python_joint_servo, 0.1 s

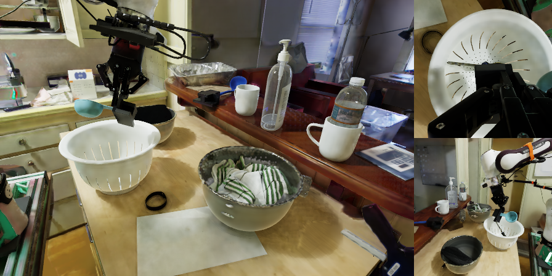R joints 12 -23 -2 -136 -7 94 -53, 329 29 265, -32 -16 -93, -87 44 23, 10. Camera 282 -594 469, 40 80 -45, 90 -43 4
arm.servo_j([0.213, -0.401, -0.038, -2.382, -0.115, 1.633, -0.922])
arm.gripper.move(0.010)

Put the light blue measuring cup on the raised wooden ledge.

arm.servo_j([0.218, -0.365, -0.030, -2.343, -0.066, 1.662, -0.827])
arm.gripper.move(0.000)
